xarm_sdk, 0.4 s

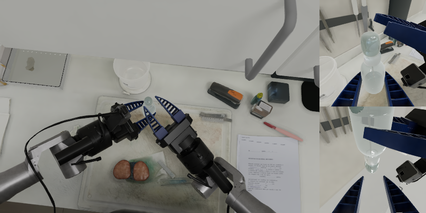R 394 24 257, 59 71 39, -77 64 1, 40. L 407 44 157, 62 -74 -27, -76 -65 1, 41. Camera 161 -22 986, 30 3 -95, 12 -99 0
right.set_servo_cartesian([393.9, 24.3, 256.8, 1.4, 67.2, 51.5])
right.set_gripper_position(336)
left.set_servo_cartesian([407.4, 44.5, 157.5, 177.8, -74.6, -47.7])
left.set_gripper_position(344)

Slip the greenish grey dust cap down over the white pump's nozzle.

right.set_servo_cartesian([380.0, 4.4, 261.2, 1.1, 67.3, 51.0])
right.set_gripper_position(351)
left.set_servo_cartesian([406.8, 45.4, 131.4, 178.3, -74.3, -48.1])
left.set_gripper_position(252)
